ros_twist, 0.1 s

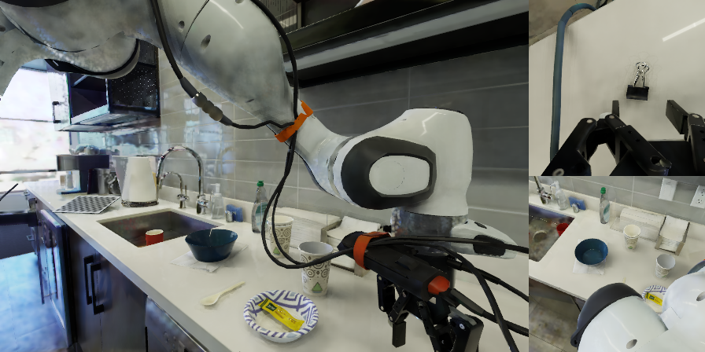R 510 -364 63, 0 0 -100, 44 90 0, 56. Camera 107 -435 359, 73 67 -10, 68 -74 0

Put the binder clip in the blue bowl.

twist: {linear: {x: 0.000, y: 0.011, z: -0.078}, angular: {x: 0.01, y: -0.01, z: -0.23}}
gripper: {position: 0.055}
